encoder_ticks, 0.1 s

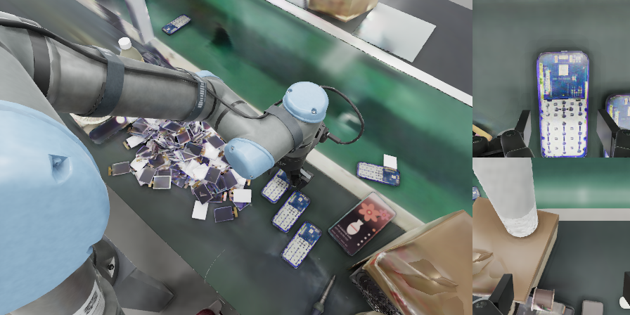R joints -71 -53 -112 -77 81 15, 367 -390 432, 48 -1 -88, 2 -100 2, 88. L joints -99 -107 -119 -45 90 -8, 469 127 38, -1 0 -100, -1 -100 0, 58. Camera 145 3 749, 36 31 -88, 65 -76 0
1238,1448,769,1166,2969,2213,88,927,833,696,1540,3074,1952,58

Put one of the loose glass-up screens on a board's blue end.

1238,1448,769,1166,2969,2213,88,945,873,703,1489,3069,2080,42
